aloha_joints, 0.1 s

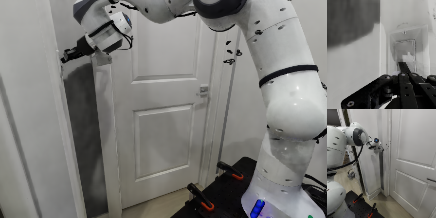R joints 6 30 17 -85 56 169 -71, 825 282 510, 71 52 -48, -60 80 -2, 0. Camera -64 513 587, 68 -65 -34, -68 -73 4
[0.109, 0.522, 0.298, -1.491, 0.976, 2.941, -1.247, 0.00]

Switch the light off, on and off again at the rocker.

[0.054, 0.508, 0.353, -1.513, 1.037, 2.912, -1.329, 0.00]
